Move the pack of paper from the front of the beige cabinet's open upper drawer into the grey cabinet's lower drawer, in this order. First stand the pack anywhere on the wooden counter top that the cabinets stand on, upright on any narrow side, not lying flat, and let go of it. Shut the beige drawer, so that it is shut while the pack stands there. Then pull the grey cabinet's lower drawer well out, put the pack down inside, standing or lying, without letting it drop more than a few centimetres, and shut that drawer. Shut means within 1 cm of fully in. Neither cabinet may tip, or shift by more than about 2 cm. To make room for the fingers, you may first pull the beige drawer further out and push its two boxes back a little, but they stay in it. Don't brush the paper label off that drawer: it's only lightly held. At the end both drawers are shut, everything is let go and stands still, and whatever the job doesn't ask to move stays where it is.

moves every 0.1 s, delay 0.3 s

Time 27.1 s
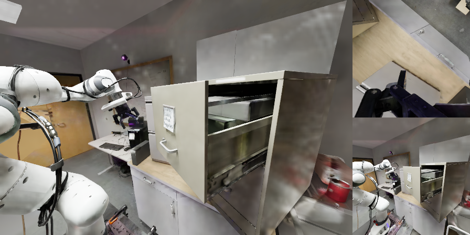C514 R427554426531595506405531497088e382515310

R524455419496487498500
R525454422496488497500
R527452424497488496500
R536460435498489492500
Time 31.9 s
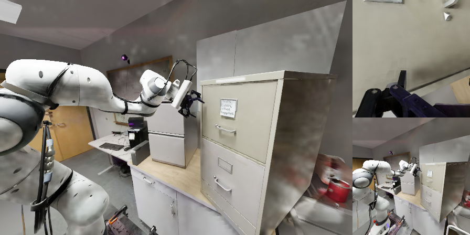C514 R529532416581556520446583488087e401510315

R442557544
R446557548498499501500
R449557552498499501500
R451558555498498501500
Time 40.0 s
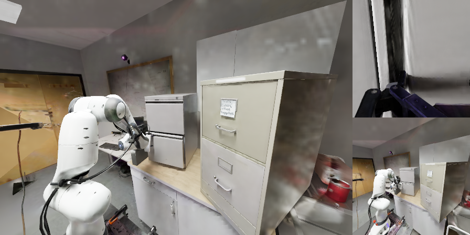C514 R440616509547530583486596474088e413516374

R457559380489501506500
R459559380489501506500
R460558383489501506500
R462558385489501506500
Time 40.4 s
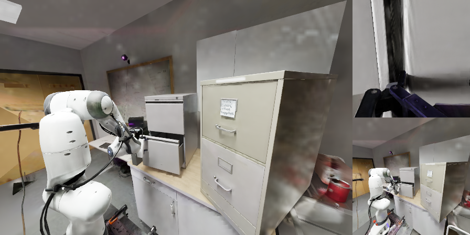C514 R431616490546529584486596475088e406510360

R468548398490501506500
R474539410491501505500
R482520430494500503500
R490501448497500501500
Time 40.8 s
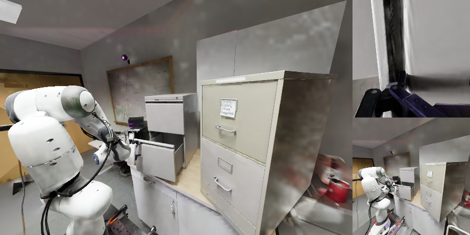C514 R422616471547529584486596475088e399507344

R487496451497501501500
R484490451
R474481460496505502500
R469473470495508503500
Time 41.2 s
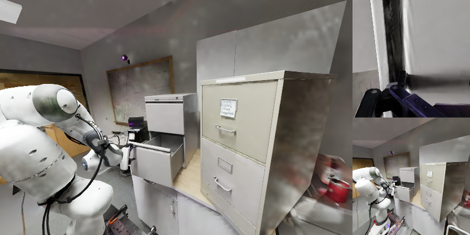C514 R416615458545532583484595473088e395507330

R464466483493511504500
R461465493492513505500e496510469
R460468506490516508500e500500500
R461472517488519511500
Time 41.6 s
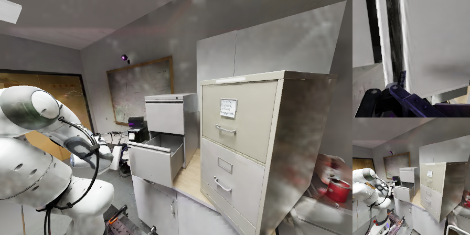C514 R405611452547539579478592467088e393510317

R471482530487524514500
R477494541486527517500
R484507550486529520500
R487515556486530522500
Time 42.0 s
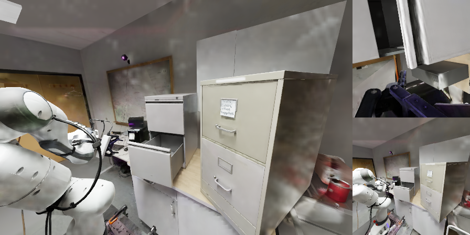C514 R390598455552550569463586465088e393511315

R491519559486530523500
R492519559486530523500
R495522558488531523500
R495524556489531523500
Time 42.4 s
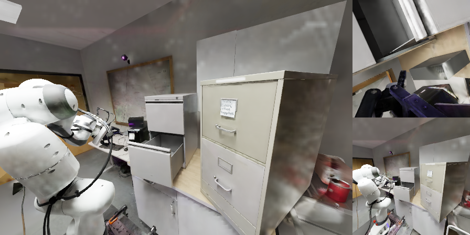C514 R383592471553567552438572470088e395508335

R498530554490531524500
R500534552491531524500
R505540551491531524500
R508544549492532524500
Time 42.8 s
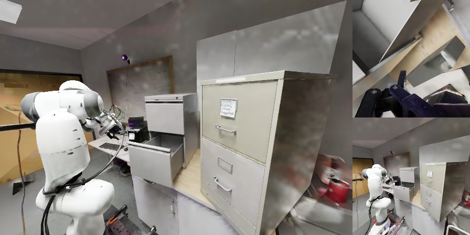C514 R382595491545583534416552485088e398511362

R512549548493531524500
R514553548494531524500
R514554548494530525500
R513555549495530525500
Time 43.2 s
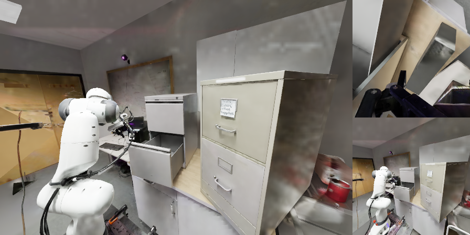C514 R385602507531592523405531505088e403519381

R504540534496522518500
R495526518496514511500
R486513502496507506500
R481504493495504503500
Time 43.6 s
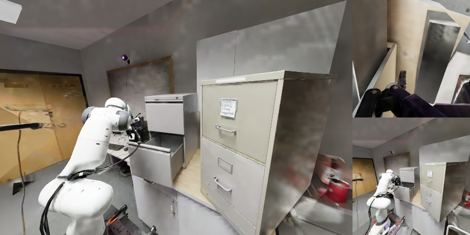C514 R395617525512598515406506535088e410533398

R481501488495503502500
R482502486495502502500
R486504486495502501500
R493504489496501500500
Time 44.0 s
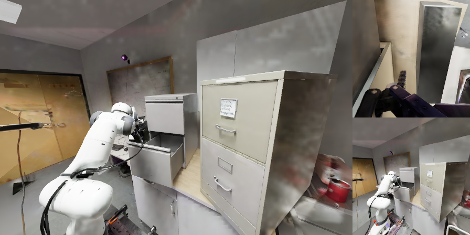C514 R397621531506599516409499541088e412540404

R499502493497501500500
R502501496
R503500499
R503500500
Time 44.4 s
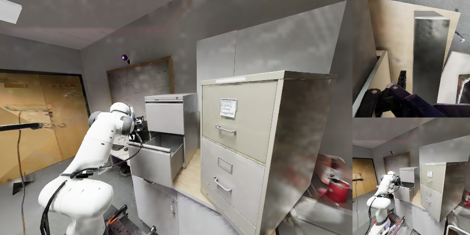C514 R392622528505599512410499543088e410540404

R503500500
R502500500
hold
hold
hold
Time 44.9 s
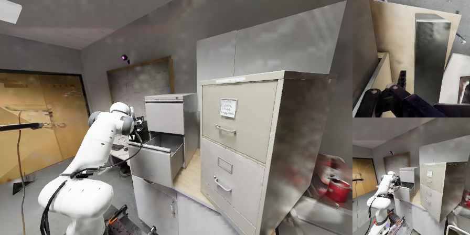C514 R392622528505599511410500543088e410540404

hold
R505515513
R510530526
R513544537
R515555543
R510559537
R506558530501498498500
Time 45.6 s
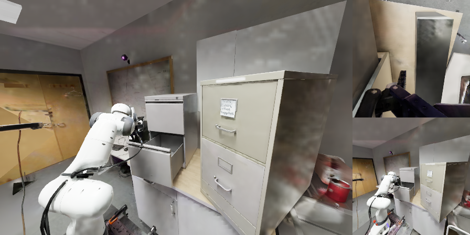C514 R394625530504599510410499545088e411543406

R502553521501498497500
R501547517502498497500
R501534514503497497500
R501523513504497497500
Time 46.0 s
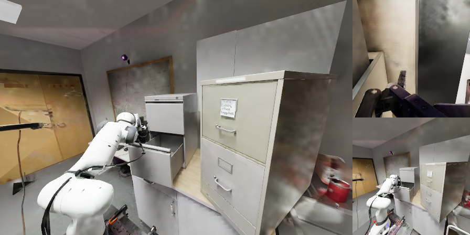C514 R397642536503600508411499545088e410557414

R502510511504498497460
R502502510504498497460
R501498509503498497460
R501498509503498497460
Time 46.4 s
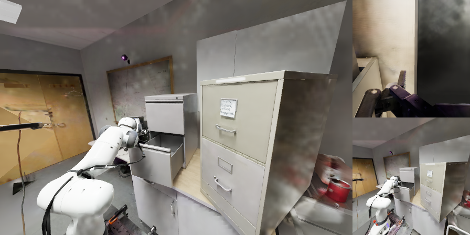C514 R397653538503600508411499545088e410564416

R503499507502498497460
R503501506502498497460
R503501506502498497460
R503501506502498497460
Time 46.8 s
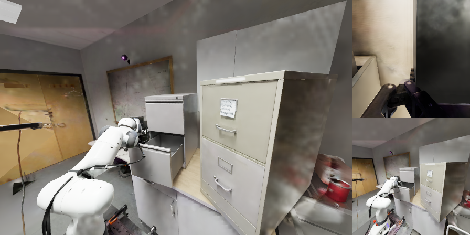C514 R397653539503600509411499545061e409565416

R503501506502498497460
R503501506502498497490
R503501506502498497490
R503501506502498497490
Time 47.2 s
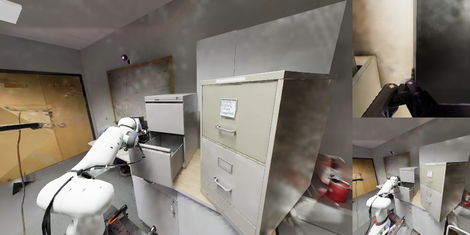C514 R396653539503600509411499545059e409564416

R503501506502498497490
R503501506502498497490
R500481501502499497490
R498460495502499497490
R492439484502504497490
R487419473502510497490
R481400461502518497490
R478390451502524497490
R478388444502528497490
R480392440502530497490
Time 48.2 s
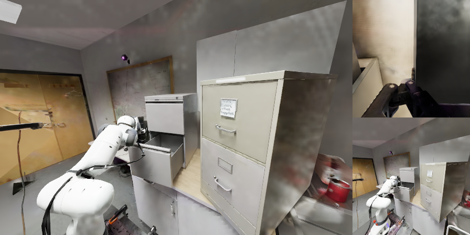C514 R394647536504600508413499550059e409559414

R485397441502532496490
R489400444502534496490
R495404452502536496490
R500407460503536496490
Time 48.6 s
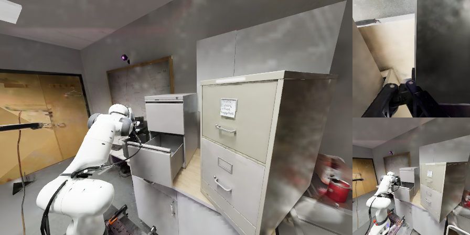C514 R386622525506600506430500571058e407541405

R504410468504537496490
R507412473504537497490
R513413476504537497490
R518414478505537498490
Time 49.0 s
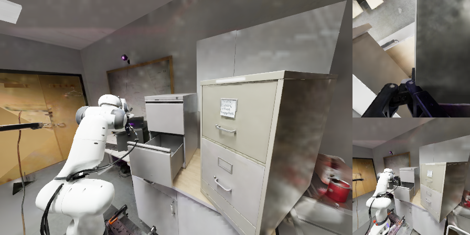C514 R382601512509600501459503591058e404530395

R539423477505534498490
R556433476506531498490
R574448475505525498490
R584461473505520498490
